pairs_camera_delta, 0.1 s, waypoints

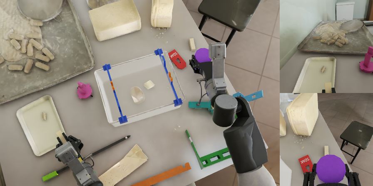R 220 -122 964, -6 -65 76, 100 -7 2, 60. L -254 149 909, -57 -56 61, 80 -54 25, 13. Camera 968, 0 -33 -94

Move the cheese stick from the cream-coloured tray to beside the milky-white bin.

R: rotation rx=+0.6 ry=-0.3 rz=+0.3 grip=-7 | L: position x=+50 y=+13 z=-10 rotation rx=+1.2 ry=-1.2 rz=+7.5 grip=-3
